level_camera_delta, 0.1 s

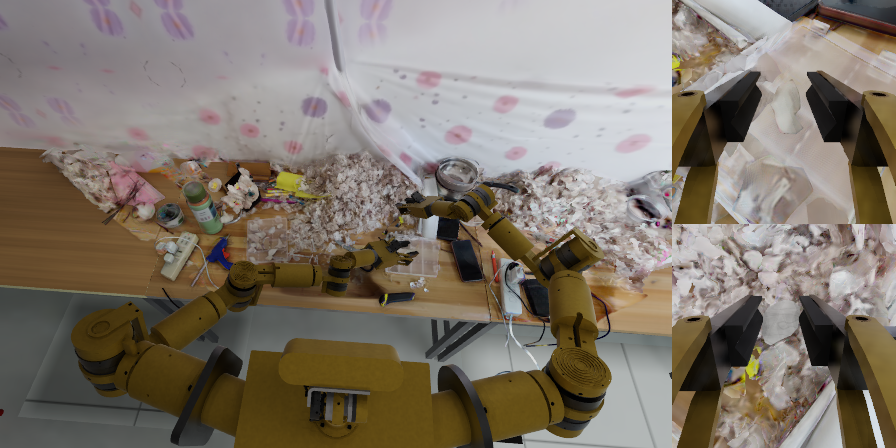R 273 1145 775, -26 77 59, 86 -9 50, 29. L 283 1164 592, 69 59 42, 52 -1 -85, 36. Camera 1202, 1 86 51, 100 -1 0

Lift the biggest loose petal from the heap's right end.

R500500500500500500498 L501500498501500500501
